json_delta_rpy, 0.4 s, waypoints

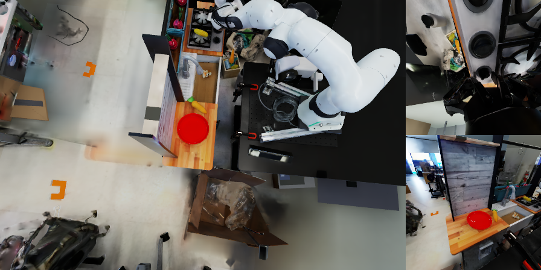R 511 -632 31, 3 -35 -94, 99 -12 8, 48. Camera 507 392 1144, 1 -21 -98, -99 -13 2

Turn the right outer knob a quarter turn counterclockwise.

{"arm": {"position": {"x": 1.2, "y": -0.5, "z": 0.4}, "rotation": {"roll": 0.0, "pitch": -0.1, "yaw": -0.4}, "grip": 0.09}}
